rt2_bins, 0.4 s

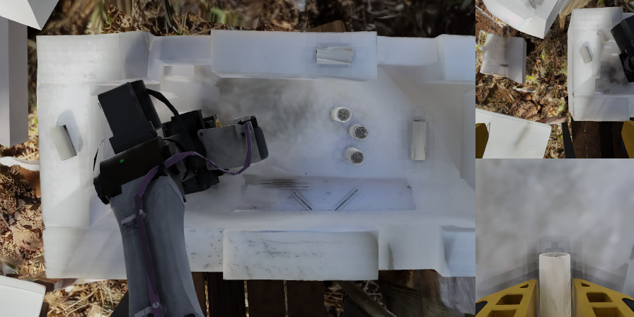R 382 -59 20, 13 -40 -91, -96 -26 -2, 20. L 275 200 389, 48 2 -88, 1 -100 -1, 93. Camera 442 -113 869, -10 3 -99, 0 -100 -3

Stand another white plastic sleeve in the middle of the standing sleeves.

0 129 128 128 131 128 128 146 128 128 128 128 128 128 0
